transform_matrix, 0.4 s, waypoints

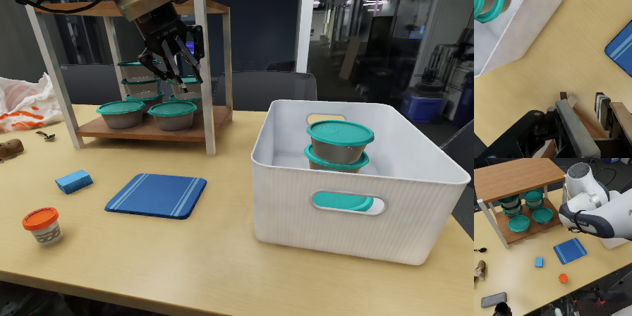R 552 87 239, 38 -15 -91, -82 41 -40, 34. Camera 174 -316 338, 71 54 -46, 59 -80 -2
matrix: -0.431 -0.820 0.377 0.552 -0.902 0.406 -0.149 0.087 -0.031 -0.404 -0.914 0.239; gripper: 0.034

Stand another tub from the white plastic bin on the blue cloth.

matrix: -0.559 -0.819 0.130 0.651 -0.829 0.556 -0.066 -0.046 -0.018 -0.145 -0.989 0.227
